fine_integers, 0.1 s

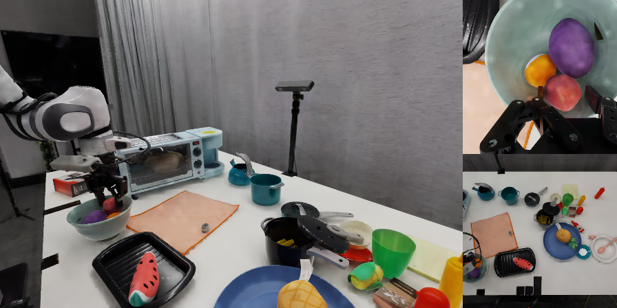R 423 238 75, -1 0 -100, -57 82 0, 62. Camera 352 -493 408, 57 77 -29, 79 -61 -5
42342,23791,7511,9284,-29918,-1,6201

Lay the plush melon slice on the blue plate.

42252,23750,7622,9295,-29928,-8,6173
